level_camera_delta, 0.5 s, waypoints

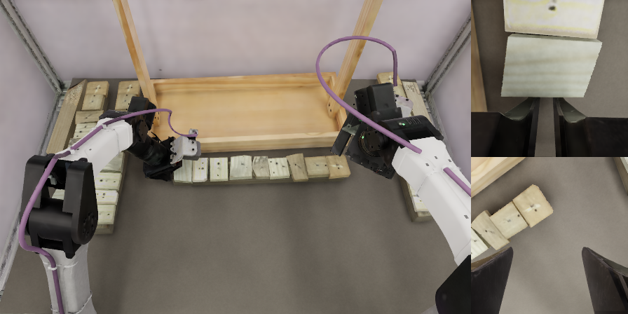R 273 700 406, 22 84 49, 88 5 -48, 80. L -182 849 446, 48 87 3, 10 -2 -99, 16. Camera 875, -1 86 51, 100 1 0

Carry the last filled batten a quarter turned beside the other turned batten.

R436515509482549512499 L481457502502502497501
